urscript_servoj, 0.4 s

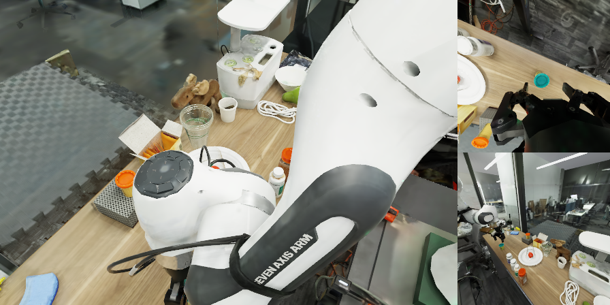R joints 40 28 -8 -126 9 154 2, 470 293 104, 0 2 -100, -37 93 2, 83. Camera 295 430 723, 34 -56 -75, -86 -52 0
servoj([0.7006, 0.4865, -0.1369, -2.2046, 0.1574, 2.6920, 0.0435])
rq_move(0)

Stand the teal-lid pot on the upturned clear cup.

servoj([0.6993, 0.5242, -0.1403, -2.1586, 0.1378, 2.6693, 0.0791])
